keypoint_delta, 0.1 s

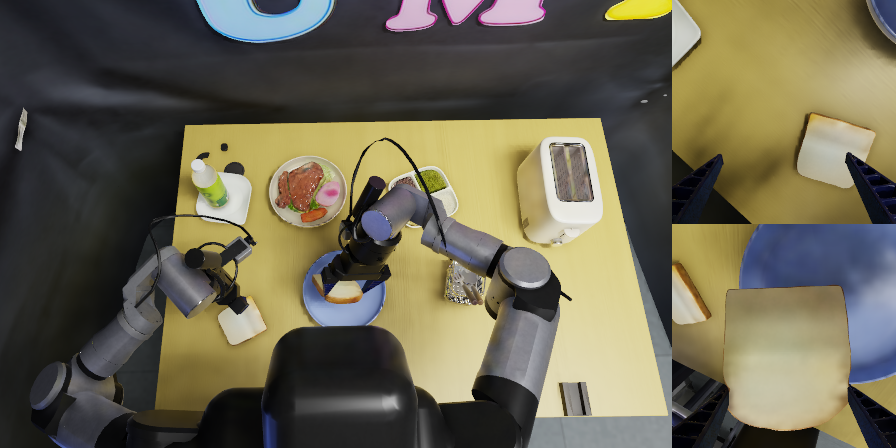R 6 1122 253, -35 89 -29, 90 40 14, 92. L -261 1113 274, 11 96 26, 71 10 -70, 103. Camera 1247, -1 94 35, 100 1 0

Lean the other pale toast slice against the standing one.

R511496513503503512490491476 L505511496491503485499505493
